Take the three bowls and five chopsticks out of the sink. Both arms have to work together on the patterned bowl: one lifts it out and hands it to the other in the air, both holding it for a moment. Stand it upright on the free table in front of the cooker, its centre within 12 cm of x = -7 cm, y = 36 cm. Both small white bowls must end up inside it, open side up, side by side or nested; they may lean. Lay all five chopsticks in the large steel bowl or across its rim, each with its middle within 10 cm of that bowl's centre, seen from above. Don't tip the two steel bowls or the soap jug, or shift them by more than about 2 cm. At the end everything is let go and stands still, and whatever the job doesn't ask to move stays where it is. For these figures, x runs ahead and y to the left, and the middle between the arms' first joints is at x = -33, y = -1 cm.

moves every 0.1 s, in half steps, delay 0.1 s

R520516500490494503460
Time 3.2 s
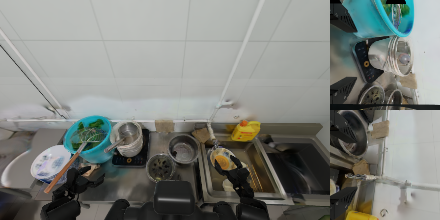C546 R593721358476526593597499525108e588738227 L393726334530560575592502462108e404728224

R538532502479488506460
R576550507467480508460
R592564506456472511460e657426550
R614570509450470510465e669390557
R616580509444468512474
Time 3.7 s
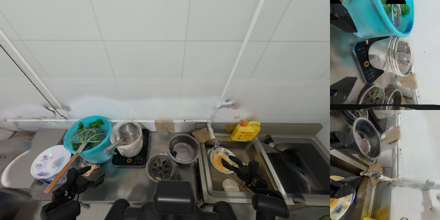C546 R609735358453550573588519543050e612727238 L393726334530560575592502462108e404728224

R613594501444472512486
R606602492447478508495
R594616474449488504500
R583622463454494501500
R568624451458502499500
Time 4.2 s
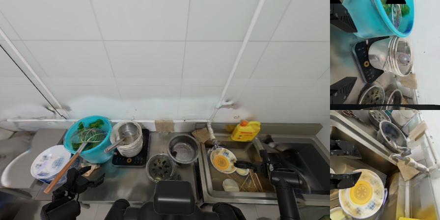C546 R633760355439570536578545544037e634702256 L393726334530560575592502462108e404728224

R558622446462508496500
R551620443466510494500
R551620441466510494500
R548612447468510494500
R545604455473510493500
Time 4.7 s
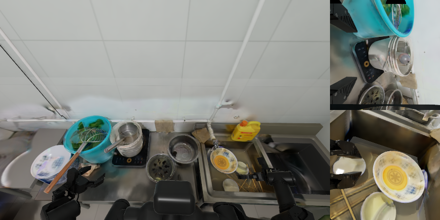C546 R648791339445582517583551522037e635700268 L393726334530560575592502462108e404728224

R529580471480508496500
R518560482486506498500
R508526497494504499500
R498506504
R500498504
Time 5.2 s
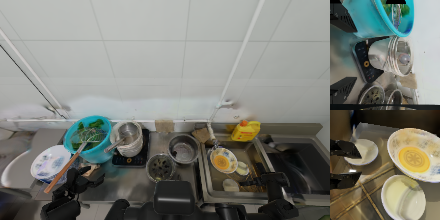C546 R652804334447584510585551512037e631708276 L393726334530560575592502462108e404728224

hold
hold
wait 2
R486520498
R474540497
R462550494
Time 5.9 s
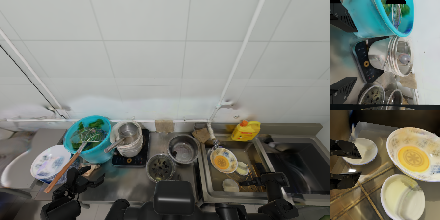C546 R650807334448585510585551512037e630709276 L393726334530560575592502462108e404728224

R466548496
R480528498500500502464
R492510499500500502464
R500500500500500500474
R498500500500500500493
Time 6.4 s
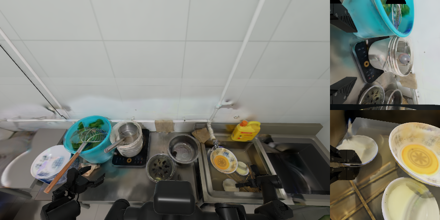C546 R646813334447584510585552512005e628713276 L393726334530560575592502462108e404728224

R500502498500500500495
R500502498500500500495
R500502500500500500495
hold
R498480502500506500496
R496460504500514500495
R497424508500522500495
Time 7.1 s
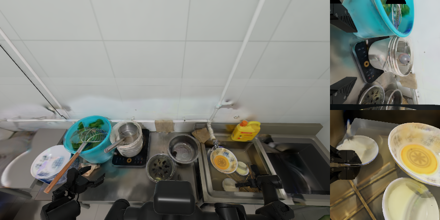C546 R645810334448584513585552508005e630710273 L393726334530560575592502462108e404728224

R497404510500528500496
R495396526502530498496
R492400537502530498496
R484418567504528500496
R478436590504528502496
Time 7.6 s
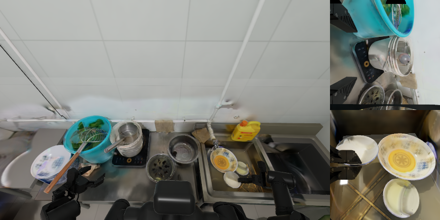C546 R644789340455586524585550483005e633705267 L393726334530560575592502462108e404728224

R470458619506528503496
R468472639508526503496e471526595
R467490633507528505496e468522587
R477502614506532503496
R479524582506536505496
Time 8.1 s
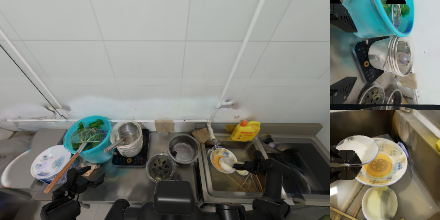C546 R640787365463586534580548464005e627712281 L393726334530560575592502462108e404728224

R483534564507538507496
R494552538507544505495
R497560524507546505496e450574466
R497554510504538504496e464554460
R504546498500528502496
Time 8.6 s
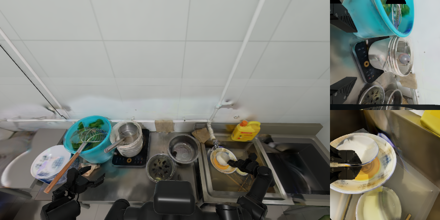C546 R638802375478585548559550437005e614728284 L393726334530560575592502462108e404728224

R502518504502514502496
R500502504
R503492506
R503492506
R503492506
R503490508
R501492506
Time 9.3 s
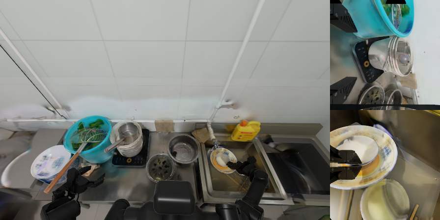C546 R638805375481585549555551434005e611732281 L393726334530560575592502462108e404728224

R502496504
hold
hold
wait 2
R502514500
R502528500500502498495
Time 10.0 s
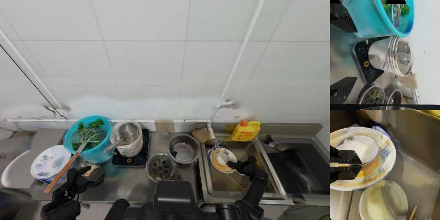C546 R638805376481584550555552434005e611732282 L393726334530560575592502462108e404728224

R500536498
R496540498
R496524496500500500514
R500506496500500500509
R500498498500500500507
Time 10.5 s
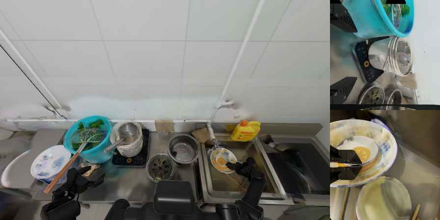C546 R639810377482584551555552434013e611732281 L393726334530560575592502462108e404728224

R500502496
R498504496
R498504496
R498504496
R498504496
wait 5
R505478494
R508454487
R520428486502504496500
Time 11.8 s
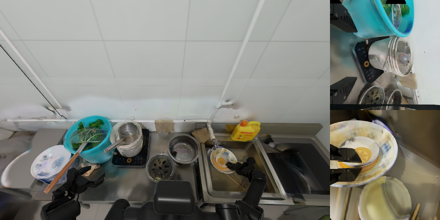C546 R639806374482585550555551434013e610733280 L393726334530560575592502462108e404728224

R528414485505510494500
R538426498510520487523
R547444509512528481523e474528463
R549454508510536479517e462536461
R555458496508542479506
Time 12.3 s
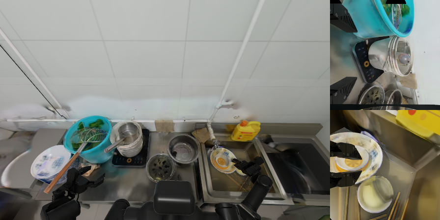C546 R651790374504583556547548426034e603739275 L393726334530560575592502462108e404728224

R545484479509550491500
R541510458508556503500
R527540443504558517500
R515552439503560525500
R513552441505556527500
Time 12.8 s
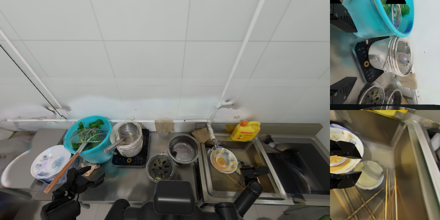C546 R660793364527581552510551415035e589747271 L393726334530560575592502462108e404728224

R512548447505552527500e463512490
R513536457504542521500e486506484
R506532466500528514500
R500518484501514508500
R500506496
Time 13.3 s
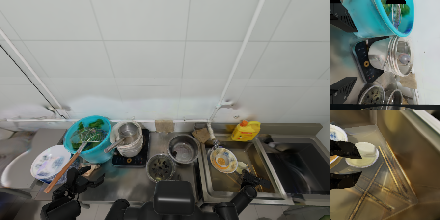C546 R662803352530585543469551420035e580750270 L393726334530560575592502462108e404728224

hold
R500498504
R500498504
hold
hold
hold
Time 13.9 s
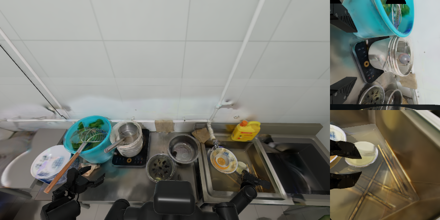C546 R663802352530585543468551420035e580750270 L393726334530560575592502462108e404728224

hold
R501512506
R505526513500498498500
R508536521
R509540523e530492497
R507536523e533492494
R506536515
